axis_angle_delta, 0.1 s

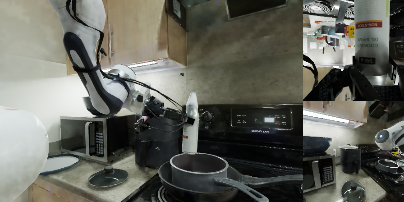R 547 -125 245, 31 -89 -34, 94 33 -2, 47. Camera -26 -313 318, 85 52 0, 52 -85 -3

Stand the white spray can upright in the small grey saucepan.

position: 0.2 -1.8 -2.2; rotation: -0.74 -0.36 -0.57 6.8; gripper: 0.8
